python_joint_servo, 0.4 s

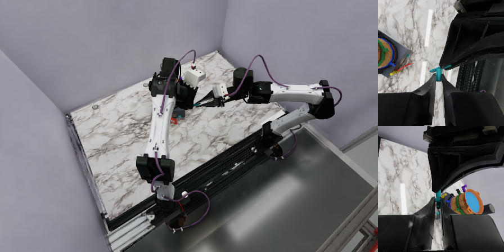R joints 47 61 54 -2 -23 -38, 222 5 313, 32 94 -14, 82 -20 54, 9. L joints -38 93 113 -74 32 28, 237 33 311, 6 -71 -70, -98 -19 10, 10. Camera -183 311 940, 45 -29 -85, -54 -84 0
right.servo_j([0.822, 1.070, 0.950, -0.039, -0.401, -0.660])
right.gripper.move(0.009)
left.servo_j([-0.668, 1.630, 1.967, -1.298, 0.552, 0.493])
left.gripper.move(0.010)

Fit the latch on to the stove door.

right.servo_j([0.822, 1.070, 0.948, -0.039, -0.410, -0.668])
right.gripper.move(0.000)
left.servo_j([-0.668, 1.625, 1.956, -1.288, 0.547, 0.496])
left.gripper.move(0.024)
